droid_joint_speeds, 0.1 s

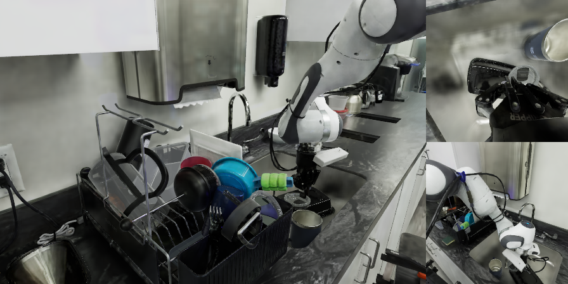R joints -21 46 -16 -108 21 147 -33, 477 -356 98, -6 4 -100, 33 94 2, 8. Camera 234 523 620, 55 -75 -35, -81 -59 -1

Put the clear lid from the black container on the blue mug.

[0.15, -0.17, -0.09, -0.07, -0.18, -0.44, 0.20, 1.00]
